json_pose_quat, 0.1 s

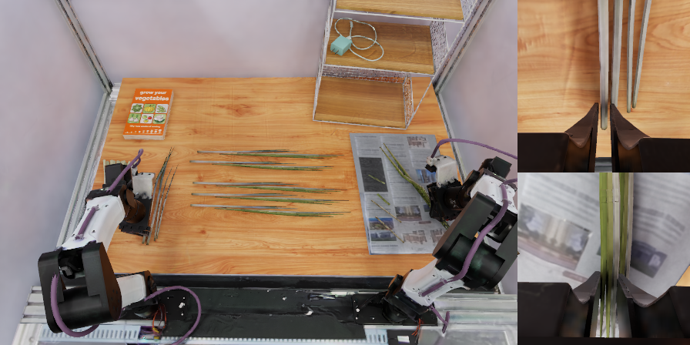R 250 -453 34, 40 18 -90, 39 -92 -2, 13. L 190 343 26, 25 -1 -97, -5 -100 0, 6. Camera -168 8 960, 50 2 -86, 2 -100 -2
{"right": {"position": [0.250, -0.453, 0.034], "rotation": [0.052, -0.955, -0.192, -0.221], "gripper": 0.013}, "left": {"position": [0.190, 0.343, 0.026], "rotation": [0.001, 0.992, -0.026, 0.124], "gripper": 0.006}}

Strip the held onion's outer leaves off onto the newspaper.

{"right": {"position": [0.250, -0.453, 0.035], "gripper": 0.011}, "left": {"position": [0.190, 0.344, 0.026], "rotation": [0.000, 0.992, -0.025, 0.125], "gripper": 0.004}}
